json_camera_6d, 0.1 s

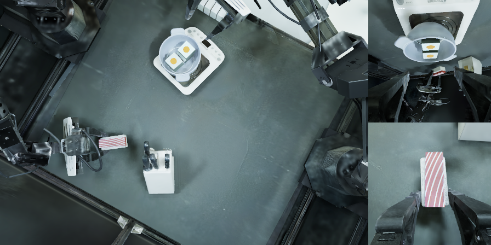R -229 62 732, 70 -3 72, 12 99 -8, 36. L 39 -245 641, -45 47 76, 69 72 -4, 62. Camera 778, 0 -9 -100
{"right": {"position": [-0.229, 0.062, 0.732], "rotation": [0.706, -0.141, -0.694, 0.121, 0.990, -0.078], "gripper": 0.036}, "left": {"position": [0.039, -0.245, 0.641], "rotation": [0.564, -0.506, 0.653, 0.693, 0.720, -0.039], "gripper": 0.062}}

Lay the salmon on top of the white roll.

{"right": {"position": [-0.230, 0.065, 0.723], "rotation": [0.706, -0.148, -0.692, 0.118, 0.989, -0.091], "gripper": 0.000}, "left": {"position": [0.039, -0.245, 0.641], "rotation": [0.563, -0.507, 0.653, 0.693, 0.720, -0.038], "gripper": 0.063}}
